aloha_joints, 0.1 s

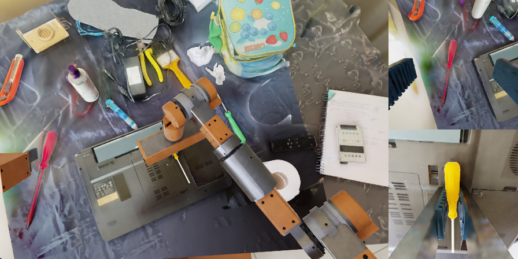R joints 156 -114 -124 -30 22 96 12, 494 43 56, -1 0 -100, 42 -91 -1, 11. L joints -113 -99 97 -131 11 129 1, 464 384 210, 43 -1 -90, -1 -100 0, 88. Camera 336 48 800, 28 -8 -96, -5 -100 7
[-1.966, -1.722, 1.693, -2.289, 0.189, 2.250, 0.013, 1.00, 2.725, -1.983, -2.158, -0.519, 0.390, 1.677, 0.217, 0.13]

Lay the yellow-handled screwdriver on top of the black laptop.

[-1.966, -1.722, 1.693, -2.289, 0.189, 2.250, 0.013, 1.00, 2.725, -1.983, -2.158, -0.519, 0.390, 1.677, 0.217, 0.46]
